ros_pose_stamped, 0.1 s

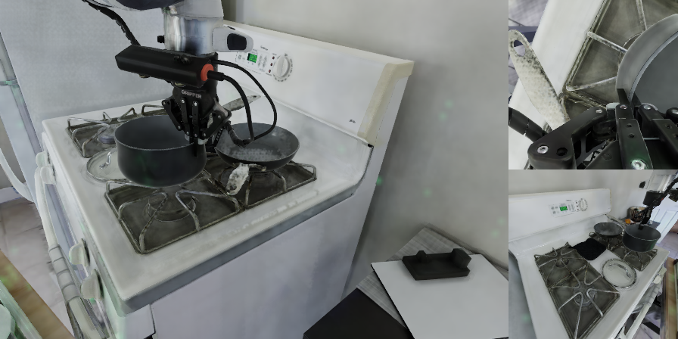R 399 -91 171, -3 0 -100, -20 98 0, 5. Camera 65 -472 437, 68 51 -52, 62 -78 5
pose: {position: {x: 0.3985, y: -0.0909, z: 0.1709}, orientation: {x: 0.102, y: -0.995, z: 0.000, w: 0.015}}
gripper: {position: 0.0046}

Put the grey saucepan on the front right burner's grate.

pose: {position: {x: 0.4005, y: -0.1062, z: 0.1668}, orientation: {x: 0.124, y: -0.992, z: 0.002, w: -0.002}}
gripper: {position: 0.0000}
